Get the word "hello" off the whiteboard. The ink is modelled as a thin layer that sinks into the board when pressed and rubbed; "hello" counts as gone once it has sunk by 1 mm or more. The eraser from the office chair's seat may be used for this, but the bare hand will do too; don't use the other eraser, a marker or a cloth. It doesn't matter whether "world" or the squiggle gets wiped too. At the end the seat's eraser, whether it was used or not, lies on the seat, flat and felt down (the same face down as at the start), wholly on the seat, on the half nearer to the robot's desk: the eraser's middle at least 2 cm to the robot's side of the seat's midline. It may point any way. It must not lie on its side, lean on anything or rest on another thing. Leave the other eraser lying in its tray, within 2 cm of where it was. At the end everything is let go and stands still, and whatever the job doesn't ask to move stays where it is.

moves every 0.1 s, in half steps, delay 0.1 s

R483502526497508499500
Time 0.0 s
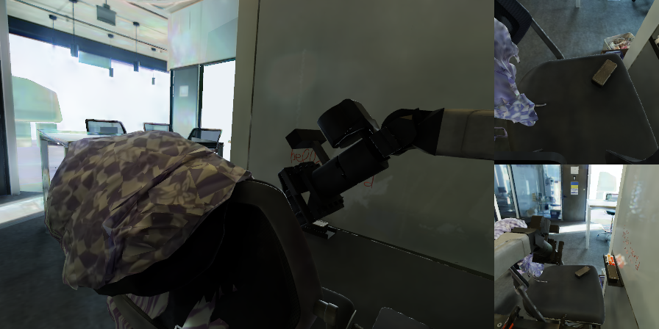C509 R530549362445564553569499573074

R468504553496514498500
R446518592493524497500
R433536616491532497500
R433554631491538497500
R438560635493542497500
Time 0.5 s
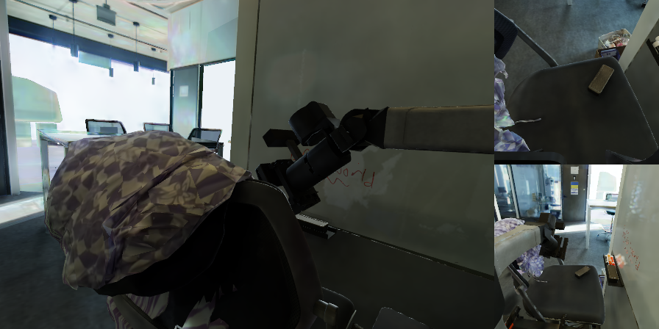C509 R520551375451567555575501566074

R446570632494542499500
R448576628496542498500
R455590624497540499500
R460600620496540498500
R469614612496540498500
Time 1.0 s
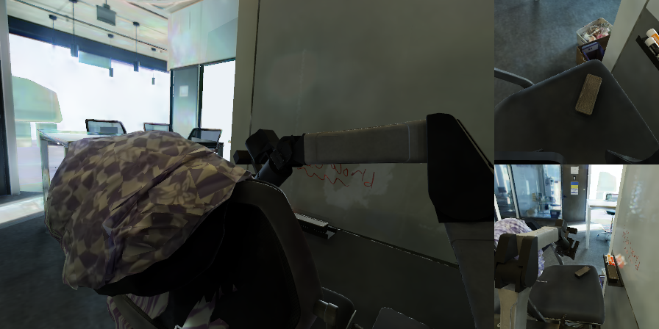C509 R506565400466570562588501547074

R475622610499540498500
R484630599499538498500
R489634592499536498500
R497614574499532498500
R503594558501526497500
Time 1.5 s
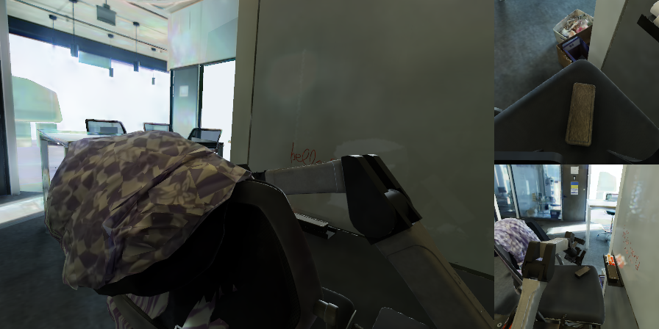C509 R500589419480572566596501528074

R509556535502518499500
R507528522502512499500
R507514514502508499500
R508514512502506499500
R510524508
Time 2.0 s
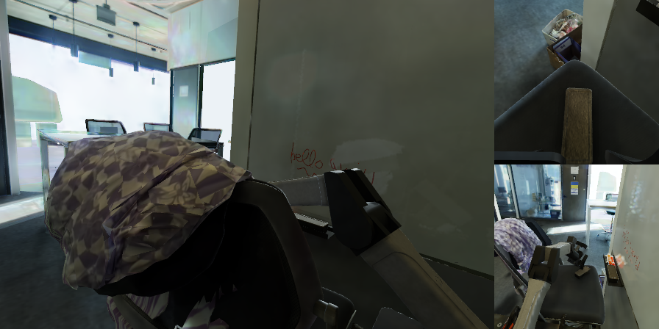C509 R499595424485571569598501520074

R512530504497504495500
R511530502497504495500
R510528501495502496500
R507516500
R504502499
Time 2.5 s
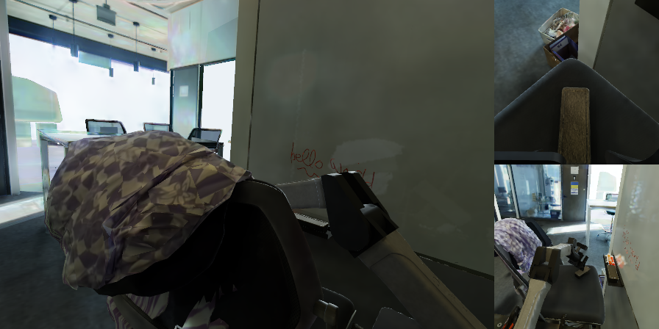C509 R500599425487572568598500519074

R502496499
R498496497
R498496497
R498496497
R498496497
R498496497
R498496497
R498496497
R498496497
R496508515500500500500
R491520533501502502500
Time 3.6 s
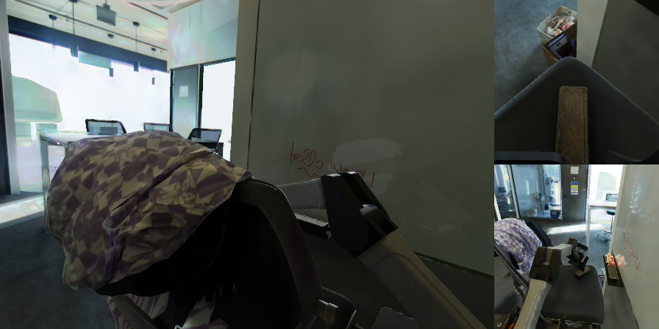C509 R501599425488572568598500518074

R489534545
R497554545499504498500
R509568528494504494500
R512566514493504493500
R511558502494502494500
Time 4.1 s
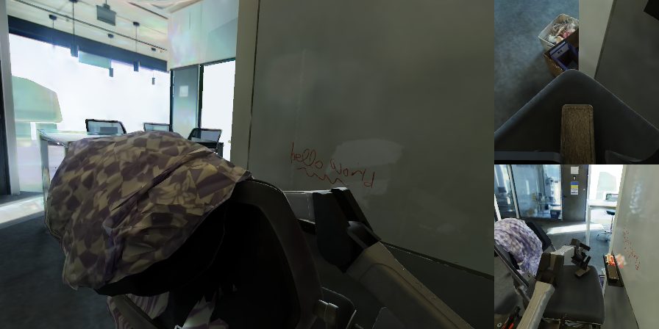C509 R498603433487570570599502517074

R507548503
R503544505
R503552508
R504548507
R503542505
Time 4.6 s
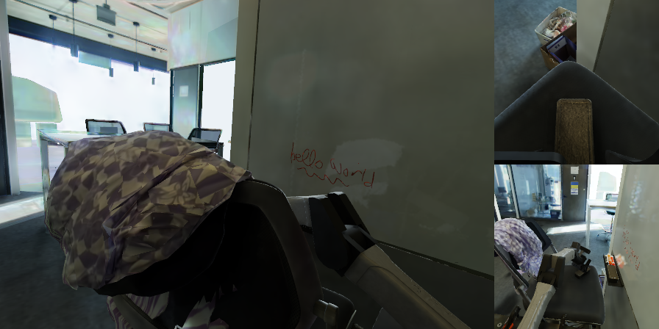C509 R498608433488572569599501516074

R505536504
R505532504
R505532504
R505532504
R507530503
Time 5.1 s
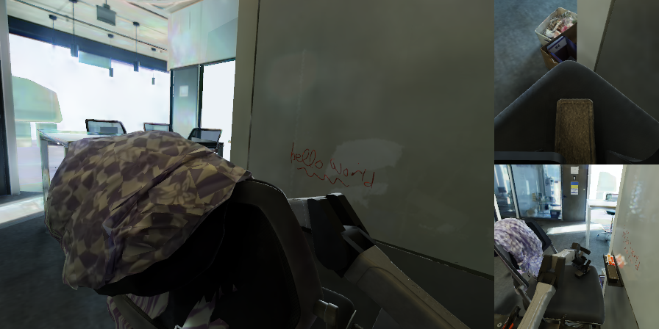C509 R498610434488571569599501516074

R506522501
R503510501
hold
R497490502
R497492502
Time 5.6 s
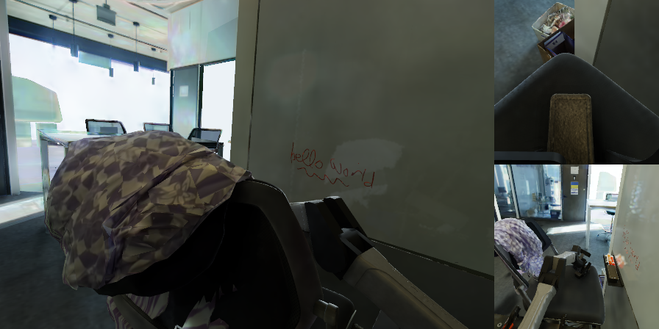C509 R499614434489572568599500516074

R498492501
R498492501
R498494501
R498494501
R498494501
R498494501
R500494500
R498494501500500500460
R500494500500500500460
R500494500500500500460
